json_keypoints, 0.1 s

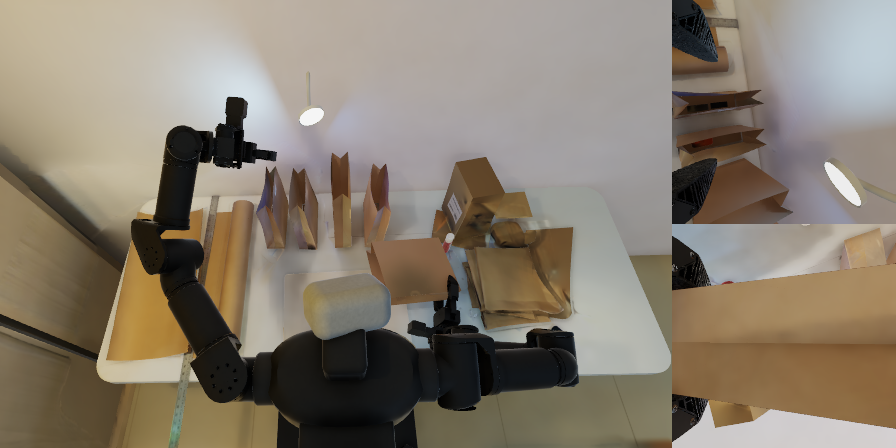R 372 -350 154, 99 -14 -10, 6 -28 96, 69. L 642 248 522, 59 -11 -80, -18 -98 0, 92. Camera -146 -1 1434, 51 1 -86, -2 -100 -3
{"right": {"points": [254.2, -333.8, 165.6, 369.9, -337.8, 110.9, 375.0, -363.2, 196.2]}, "left": {"points": [570.5, 260.5, 617.8, 631.7, 192.3, 522.1, 651.9, 302.8, 522.1]}}

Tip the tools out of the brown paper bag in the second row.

{"right": {"points": [247.6, -346.2, 155.8, 365.8, -358.4, 126.2, 367.3, -364.1, 174.0]}, "left": {"points": [570.5, 260.4, 617.8, 631.7, 192.2, 522.1, 651.9, 302.8, 522.2]}}
